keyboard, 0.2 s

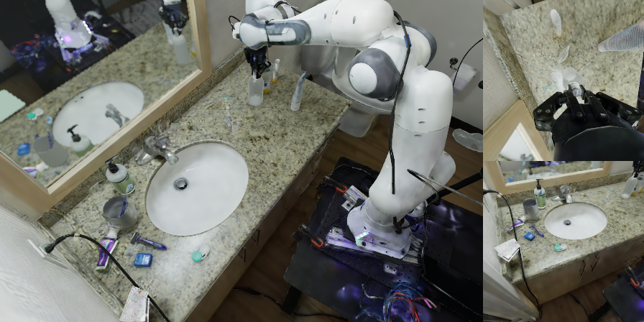R 62 805 922, 2 100 1, 61 0 -79, 25. Camera 974, 0 85 53, 100 0 0

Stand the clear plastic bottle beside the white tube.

> f4 x25
